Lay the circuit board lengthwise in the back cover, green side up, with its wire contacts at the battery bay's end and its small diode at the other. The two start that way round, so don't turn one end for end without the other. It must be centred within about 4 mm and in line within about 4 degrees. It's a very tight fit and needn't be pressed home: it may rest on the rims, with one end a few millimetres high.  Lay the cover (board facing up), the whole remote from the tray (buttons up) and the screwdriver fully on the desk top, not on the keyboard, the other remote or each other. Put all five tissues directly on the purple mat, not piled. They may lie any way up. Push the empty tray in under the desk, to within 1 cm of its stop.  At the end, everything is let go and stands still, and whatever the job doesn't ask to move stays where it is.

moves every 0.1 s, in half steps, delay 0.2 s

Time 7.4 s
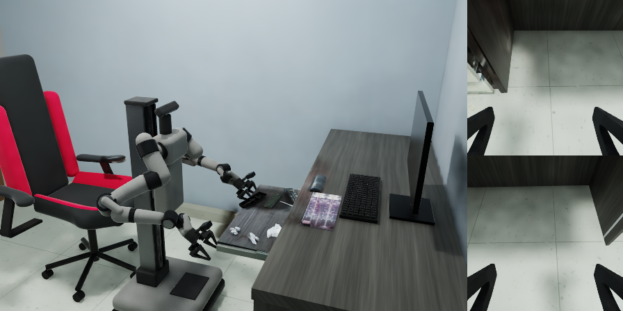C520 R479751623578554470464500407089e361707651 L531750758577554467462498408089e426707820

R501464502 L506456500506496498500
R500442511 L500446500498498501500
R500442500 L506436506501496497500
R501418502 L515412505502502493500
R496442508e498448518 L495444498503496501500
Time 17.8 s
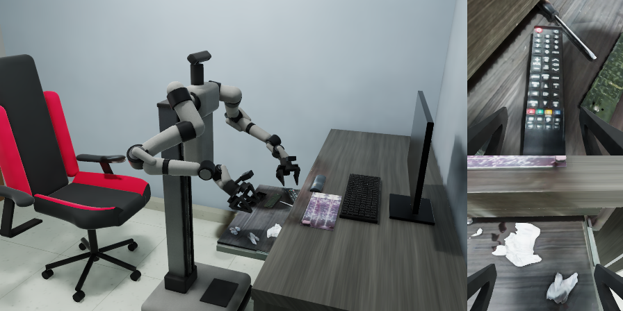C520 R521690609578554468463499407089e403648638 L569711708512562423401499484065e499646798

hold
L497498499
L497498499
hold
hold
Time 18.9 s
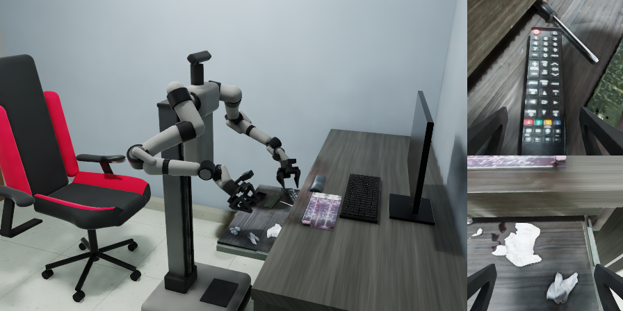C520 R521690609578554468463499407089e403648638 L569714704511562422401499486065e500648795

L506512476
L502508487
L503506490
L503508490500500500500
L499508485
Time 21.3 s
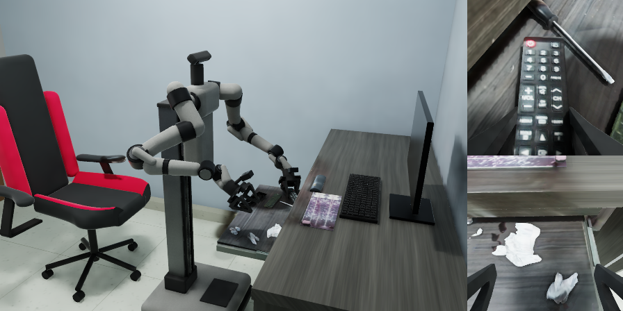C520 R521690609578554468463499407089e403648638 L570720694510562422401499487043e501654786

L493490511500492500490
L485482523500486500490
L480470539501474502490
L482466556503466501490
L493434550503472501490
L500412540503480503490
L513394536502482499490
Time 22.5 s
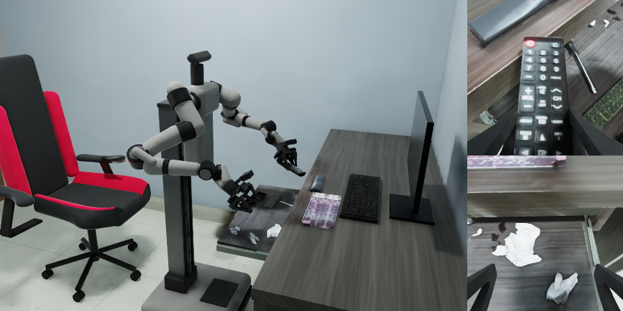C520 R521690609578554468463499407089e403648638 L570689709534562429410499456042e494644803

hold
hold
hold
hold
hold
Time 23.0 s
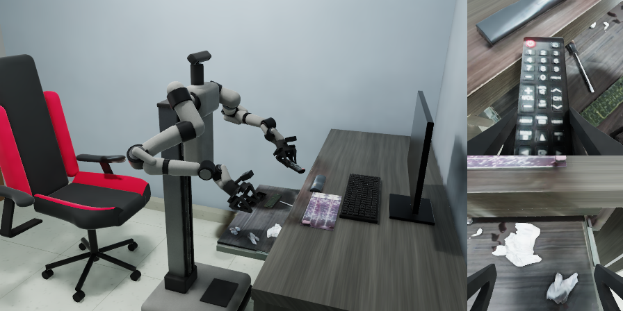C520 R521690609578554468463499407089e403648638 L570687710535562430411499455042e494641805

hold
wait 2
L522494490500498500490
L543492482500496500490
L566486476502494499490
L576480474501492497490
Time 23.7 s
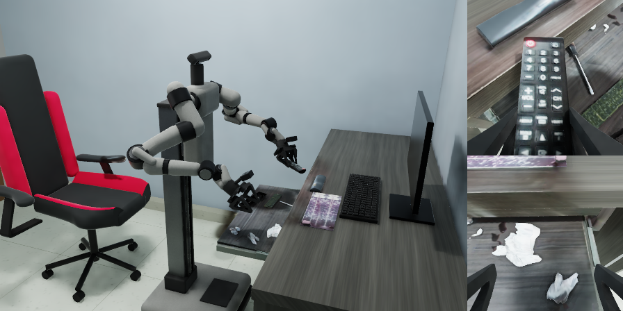C520 R521690609578554468463499407089e403648638 L571686709535562430411498454042e496641803

L567478473499494496490
L567480473499496498490e548498461
L566488472500496500490e550498456
L570482470499496498490
L570480476499494498490
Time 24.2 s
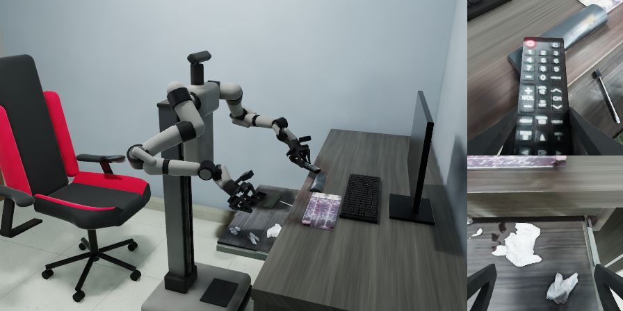C520 R521690609578554468463499407089e403648638 L588684704539563433414499449042e507644794

L571486485500494500490
L569490490500496500490
L563494509500496500490
L560496525500496500490
L557500534500496500490
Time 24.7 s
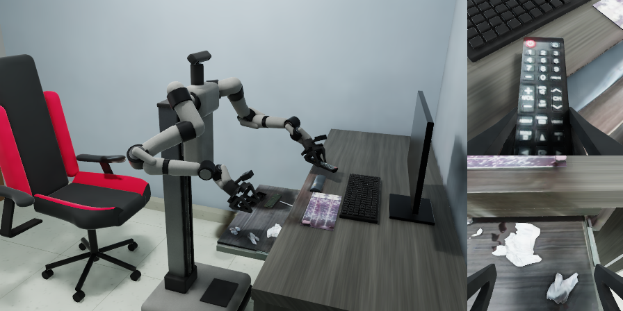C520 R521690609578554468463499407089e403648638 L606682701543563435417499444042e517643784

L553498545499494498490
L546498551
L540504556500496500490
L538508563502494499490
L540502562
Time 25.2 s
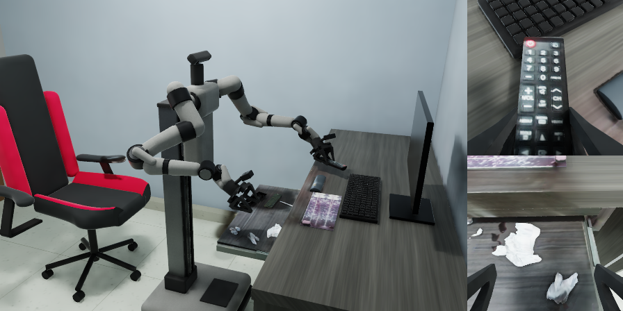C520 R521690609578554468463499407089e403648638 L618684714546563438421498439042e520640783

L539504560499496498490
L536506559
L530506547502498499490
L524506538
L522500530499498498490
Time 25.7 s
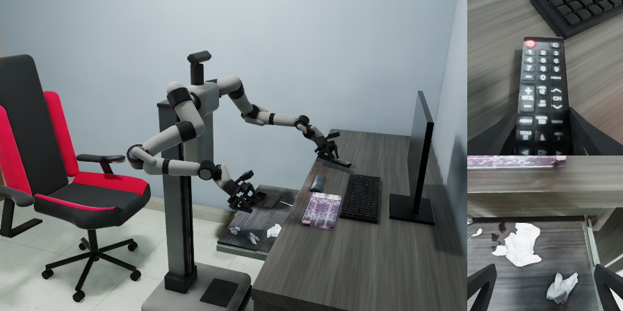C520 R521690609578554468463499407089e403648638 L627687728549563440423498436042e521638784

L516498520
L509506507
L504512501
L504514499
L504512499
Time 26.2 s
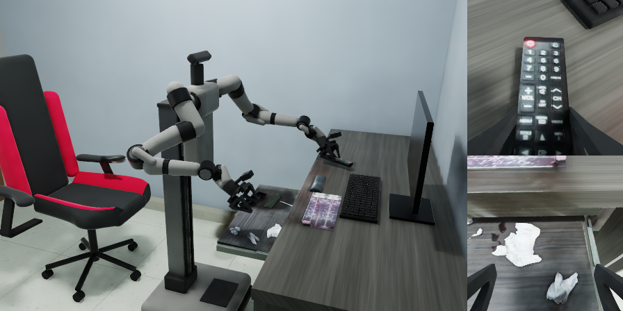C520 R521690609578554468463499407089e403648638 L630689734550563441425499434042e522637783

L502512499
L503510497
L501512497
L501506496
L500500494
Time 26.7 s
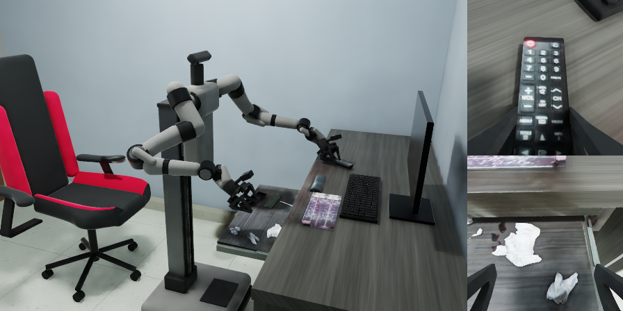C520 R521690609578554468463499407089e403648638 L631692735551563441425499434042e523638782

L500498494
L500498494
L500498494
L499500496
hold
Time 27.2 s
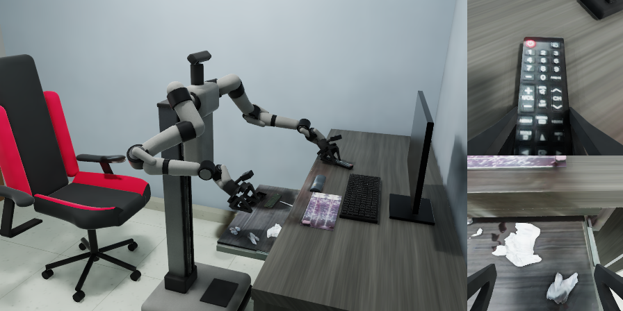C520 R521690609578554468463499407089e403648638 L632693735551563441425499434042e523638781

hold
L499500498500500500518
L499498498500500500518
L500498500500500500514
hold
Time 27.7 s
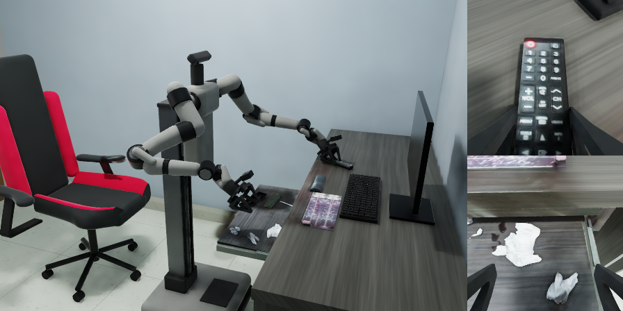C520 R521690609578554468463499407089e403648638 L631693735550562440424499435057e523638782

hold
hold
L489478510
L479456523
L457460518504508501500
L440480511511514500500
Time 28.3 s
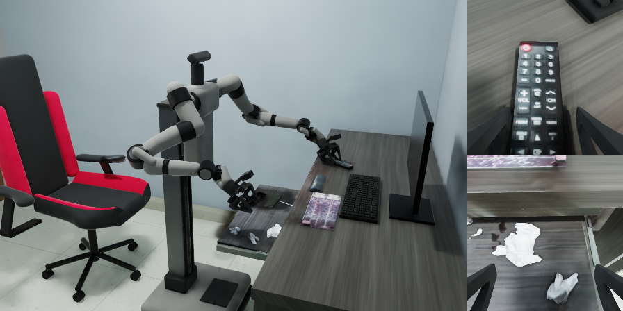C520 R521690609578554468463499407089e403648638 L630690734549562439423499436058e522638783

L438498499510514505500
L440510492508516505500
L436514483510520503500
L428516473510524503500
L428518471508526504500
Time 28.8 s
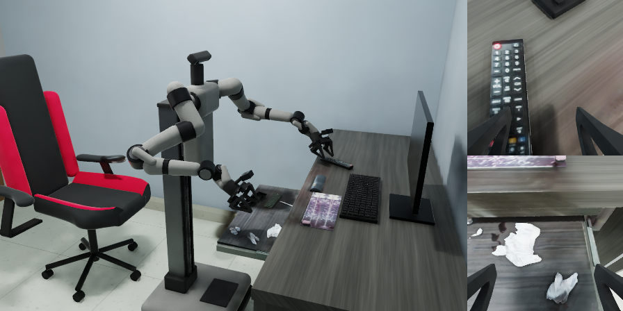C520 R521690609578554468463499407089e403648638 L616684733541566437414504448058e516633795

L431514474509524501500
L433512475511524500500
L432514472509524501500
L431514474510524503500
L431512474509524501500
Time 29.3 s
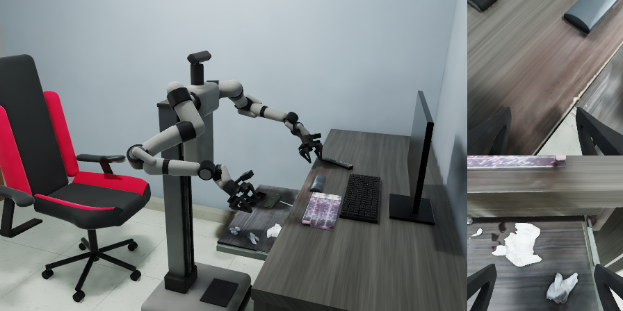C520 R521690609578554468463499407089e403648638 L600687726528571435406506467058e513630800

L433514473511526500500
L433516473511526500500
L432512472509524501500
L437510472509524501500
L433516473509524501500
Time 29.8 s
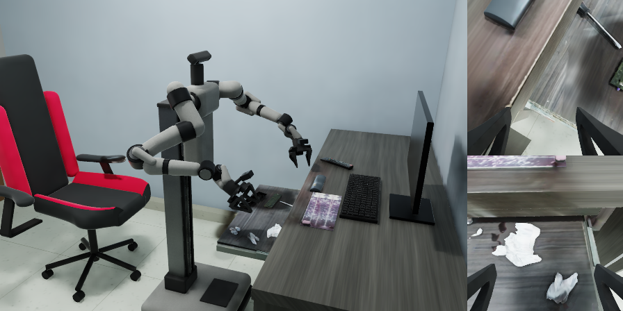C520 R521690609578554468463499407089e403648638 L584691718513576436401507489058e511626802

L432516472509524501500
L437514472509524501500
L435518473510524503500
L438514471509524501500
L438514470508524499500
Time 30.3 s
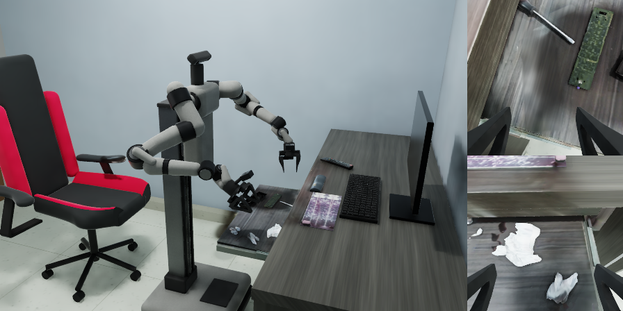C520 R521690609578554468463499407089e403648638 L565696710497581442401506514058e511626802

L438516470508524499500
L438516470509522501500
L438514470509522501500e511502483
L440512469509524501500e515500482
L445512471510524498500
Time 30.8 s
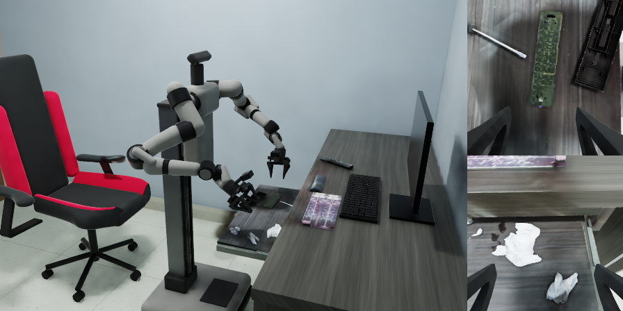C520 R521690609578554468463499407089e403648638 L548701703485585450407504536058e511629800

L451512471508520497500
L450512474506518500500
L458510479507514502500
L472506482506512500500e517496481
L483504489504508499500e516490486
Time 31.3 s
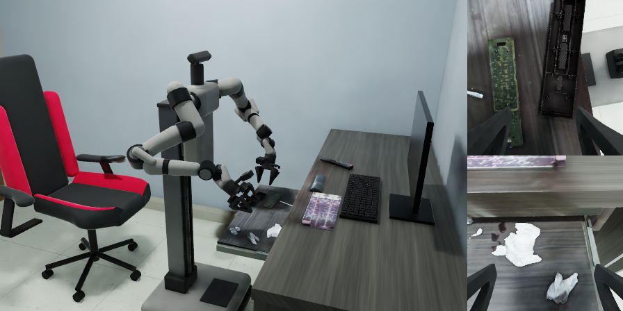C520 R521690609578554468463499407089e403648638 L533704696476588459415501553058e514631795

L491504493504504499500
L495502493503504497500
L488504491
L488506496503504501500
L490506497e509492490
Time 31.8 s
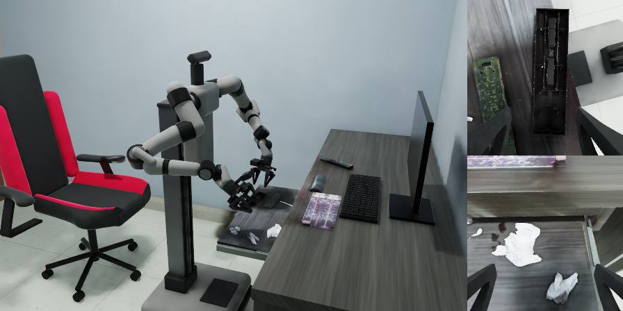C520 R521690609578554468463499407089e403648638 L529705693474589463419501559058e516632792

L489506498504504501500e511490490
L491502493502504499500
L500498494
hold
L501502504
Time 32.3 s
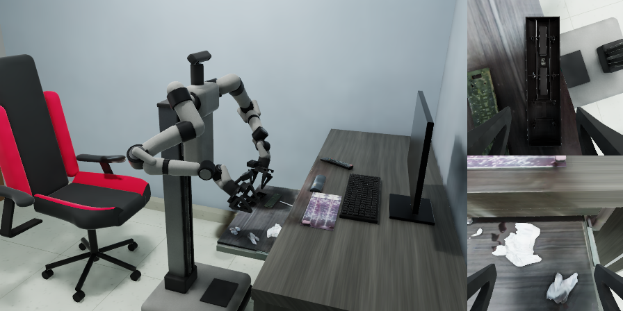C520 R521690609578554468463499407089e403648638 L526706692472589465422500562058e517631790

L501502504
hold
hold
hold
hold
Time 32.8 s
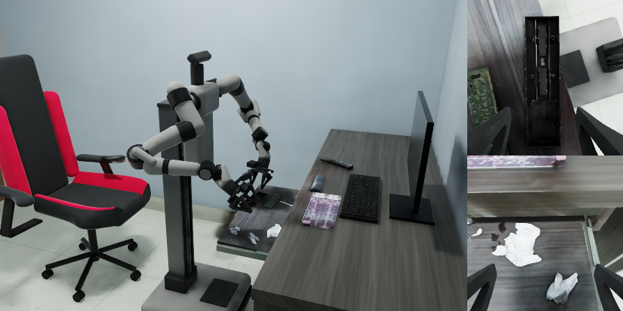C520 R521690609578554468463499407089e403648638 L526706692472590465421499562058e517632790

L493516492
L488532485
L484538480
L484536480
L489528481
L490522484
L494510489
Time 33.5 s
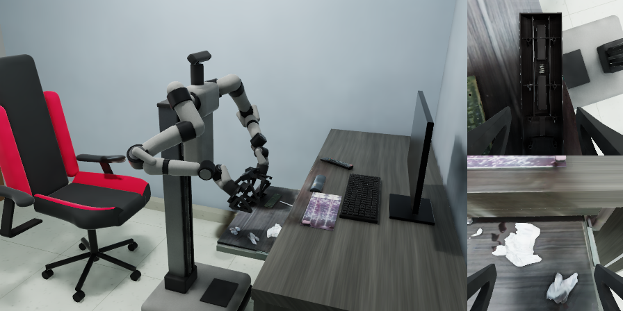C520 R521690609578554468463499407089e403648638 L524714690472590467421498562058e516637787

L497508491
L496508489
L493510488
L491510488
L493510488
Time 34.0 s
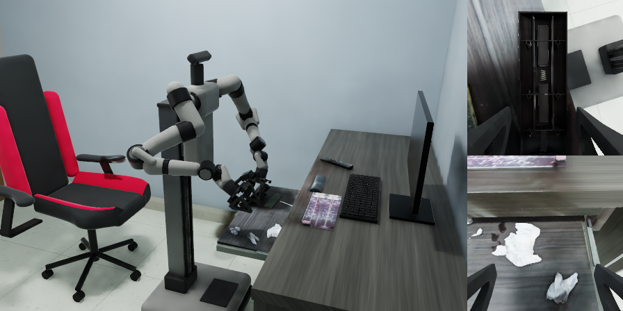C520 R521690609578554468463499407089e403648638 L523719688472590467421498561058e516640784

L491510488497500499500
L492506490
L496500495
hold
L501498497
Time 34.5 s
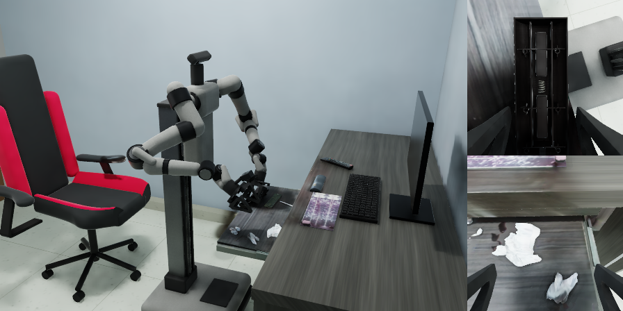C520 R521690609578554468463499407089e403648638 L521721686472590467421498562058e515642783

L503498497
L503498497
hold
hold
hold
hold
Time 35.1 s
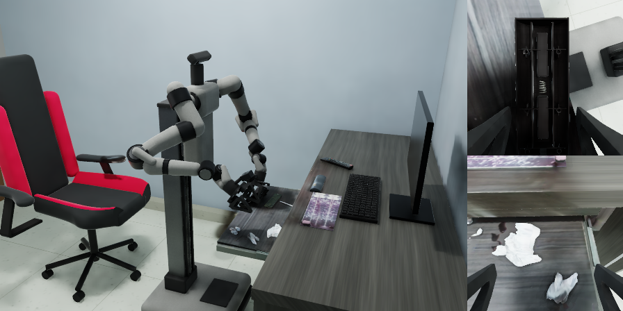C520 R521690609578554468463499407089e403648638 L521721686473590466421499561058e515642783

hold
L498498501500500500471
L498498501500500500471
L500498500500500500483
L500498500500500500487
L499498498500500500487
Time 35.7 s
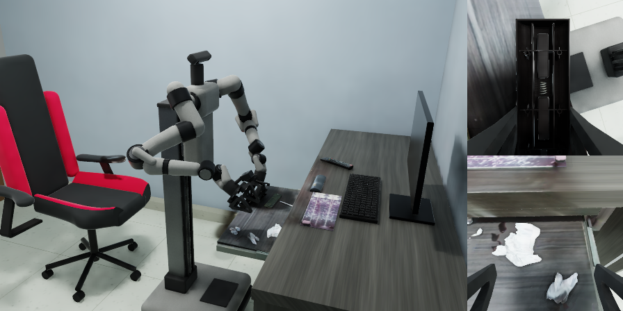C520 R521690609578554468463499407089e403648638 L521721686473590466421499561043e515642783

L500498500500500500487
L506498498
L511496496
L515498495
L516498496
L511498500
L505498502
hold
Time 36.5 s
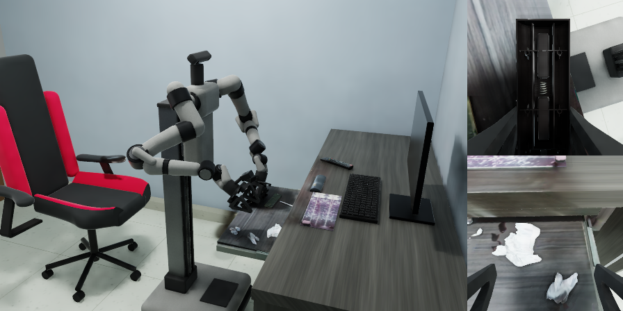C520 R521690609578554468463499407089e403648638 L523721685473590466421500561043e515642782

hold
hold
L500498500500500500514
L500498500500500500513
L500498500500500500511
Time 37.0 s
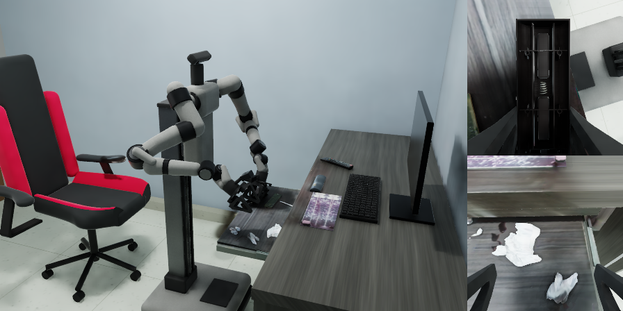C520 R521690609578554468463499407089e403648638 L523721685473590466421499561045e515642782

hold
hold
hold
L507478506
L512458515
L540442515503492497500
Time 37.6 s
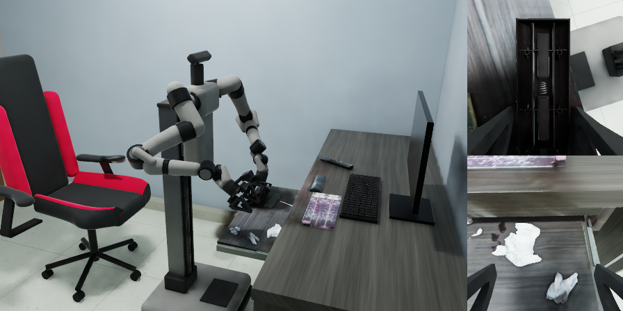C520 R521690609578554468463499407089e403648638 L523721685472590466421499562055e516642782

L561442516511484494500
L564456506510484492500
L551472494508486493500
L538486493507488495500
L529490492505490496500
